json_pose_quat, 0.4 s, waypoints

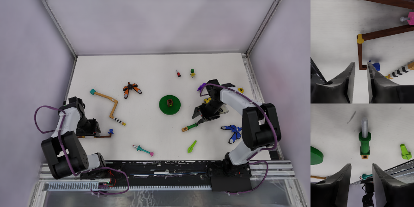R 239 -172 64, -10 26 -96, -93 -36 0, 36. L 176 340 56, -6 2 -100, 100 0 -6, 19. Camera -150 17 968, 48 2 -88, -1 -100 -3
{"right": {"position": [0.239, -0.172, 0.064], "rotation": [0.080, -0.816, 0.560, 0.116], "gripper": 0.036}, "left": {"position": [0.176, 0.340, 0.056], "rotation": [0.028, -0.708, -0.706, 0.015], "gripper": 0.019}}

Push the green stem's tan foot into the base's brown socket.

{"right": {"position": [0.233, -0.172, 0.054], "rotation": [0.075, -0.822, 0.554, 0.110], "gripper": 0.037}, "left": {"gripper": 0.018}}
